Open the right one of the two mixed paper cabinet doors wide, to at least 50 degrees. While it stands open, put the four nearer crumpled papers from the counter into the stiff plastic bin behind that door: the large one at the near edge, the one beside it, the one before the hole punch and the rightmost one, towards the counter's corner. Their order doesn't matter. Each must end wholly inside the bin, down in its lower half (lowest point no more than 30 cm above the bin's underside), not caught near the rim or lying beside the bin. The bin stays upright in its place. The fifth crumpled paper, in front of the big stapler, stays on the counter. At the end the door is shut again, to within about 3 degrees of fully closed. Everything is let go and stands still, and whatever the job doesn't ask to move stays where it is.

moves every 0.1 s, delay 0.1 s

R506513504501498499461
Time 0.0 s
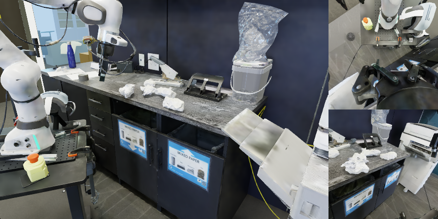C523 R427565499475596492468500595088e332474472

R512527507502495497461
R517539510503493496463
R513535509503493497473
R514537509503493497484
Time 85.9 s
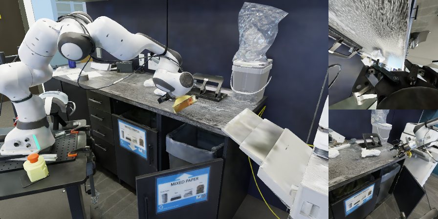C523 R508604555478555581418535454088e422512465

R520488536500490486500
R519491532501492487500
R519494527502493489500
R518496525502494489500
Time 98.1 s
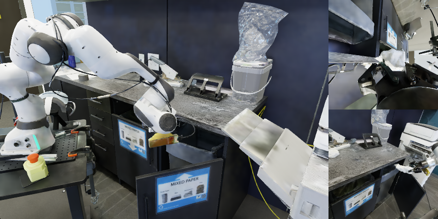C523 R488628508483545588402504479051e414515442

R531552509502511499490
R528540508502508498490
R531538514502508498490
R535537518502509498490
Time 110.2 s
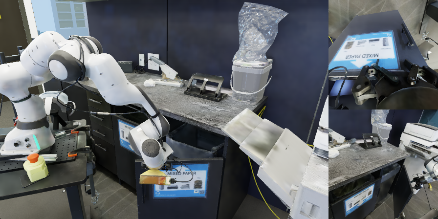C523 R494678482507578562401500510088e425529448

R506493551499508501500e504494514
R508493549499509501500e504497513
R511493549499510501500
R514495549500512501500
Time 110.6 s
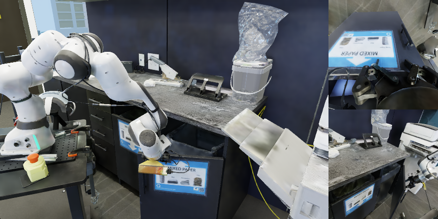C523 R494677497511579560402501517088e426528452

R515497543500511501500
R518499545500511501500
R522501546500511501500
R523502542501511501500
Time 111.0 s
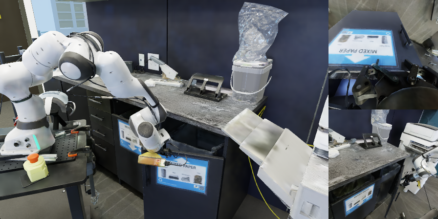C523 R496676509517580558404501526088e427529456

R528502545501511501500
R531502544501511501500
R530503538501511500500
R530503534501510500500
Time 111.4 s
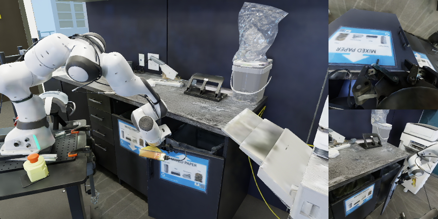C523 R499675521521580556406500534088e429531461

R529503529502509500500
R528503524502509500500
R524503518501507500500
R522503516501507500500
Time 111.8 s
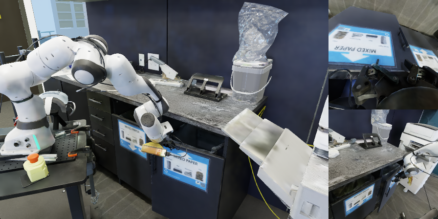C523 R503675528524580555408500539088e431534465

R521503514501506500500
R521503514501506500500
R520502515501506500500
R520502515501506500500
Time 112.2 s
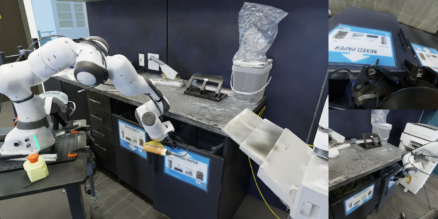C523 R505676530525580554409500541088e432535467

R520502516501506500500
R519502514501505500500
R517502512501505500500
R516502509501504500500
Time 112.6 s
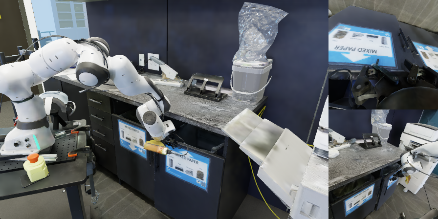C523 R507676533526580554410500543088e432536469

R514502507501504500500
R513502506501504500500e502510502
R513502506501503500500
R511502506
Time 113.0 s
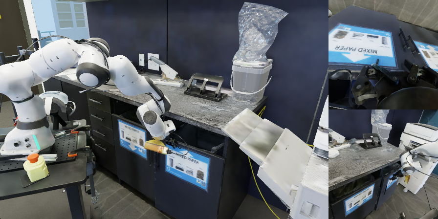C523 R508676533527580554411500545088e432537469

R509501505
R505501504
R502500502
hold
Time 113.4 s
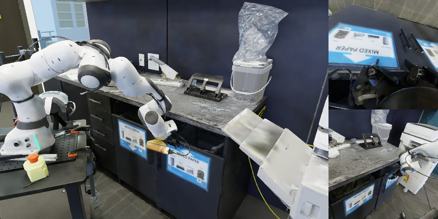C523 R511676535528579554411500546088e433539470

R498500498
R498500498
R498499498
R498499498
R498499498
R498499498
R498499499
R498499499
R497499499
R497499500
R498499500
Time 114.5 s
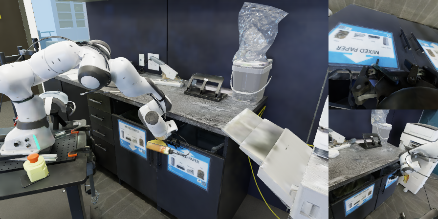C523 R511676535528580554411500546088e433539470

R490485490
R483472480
R475459470
R470449464
